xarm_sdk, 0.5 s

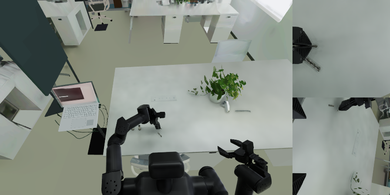R 272 -449 272, 75 31 -59, 39 -92 0, 108. L 527 -42 47, -7 -32 -94, -98 21 0, 3. Camera -95 66 1234, 64 0 -77, -4 -100 -3
right.set_servo_cartesian([271.7, -448.5, 271.5, 179.6, -54.1, 23.3])
right.set_gripper_position(849)
left.set_servo_cartesian([527.2, -41.8, 47.4, -179.9, -19.4, -102.2])
left.set_gripper_position(22)

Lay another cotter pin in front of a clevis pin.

right.set_gripper_position(850)
left.set_servo_cartesian([528.1, -38.7, 50.7, -179.4, -19.0, -103.7])
left.set_gripper_position(0)
